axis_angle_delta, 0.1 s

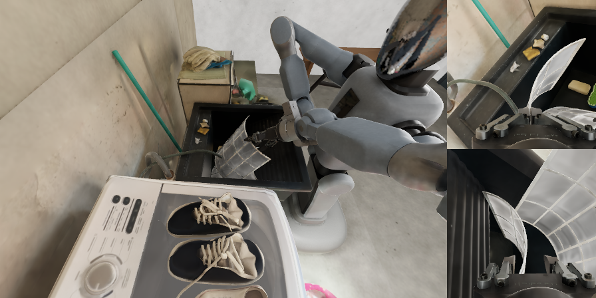R 360 -61 275, 70 42 -58, 67 -9 74, 41. L 433 21 440, 63 -36 -69, -73 -57 -37, 3. Camera 502 524 1015, 3 -62 -79, -100 -5 0

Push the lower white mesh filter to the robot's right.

right position: 0.0 0.1 -0.1; rotation: 0.41 0.91 0.11 0.1; gripper: 4.0
left position: 0.1 0.0 0.3; rotation: -0.02 -0.99 -0.13 0.6; gripper: 0.0
